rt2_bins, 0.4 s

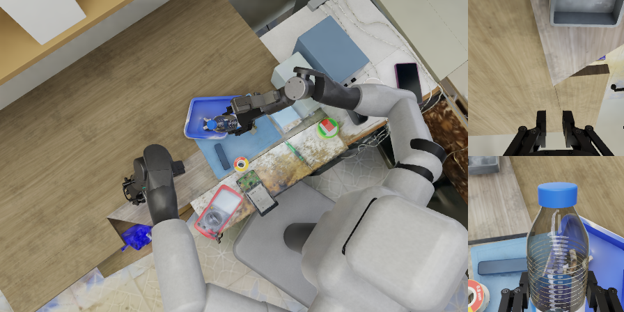R 457 -139 123, 53 56 -64, 78 -62 9, 52. L 585 212 109, 26 43 -87, -86 51 0, 17. Camera 288 112 1173, 9 -16 -98, -84 -54 1

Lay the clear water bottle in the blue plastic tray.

0 159 131 120 82 163 138 213 128 128 128 128 128 128 197
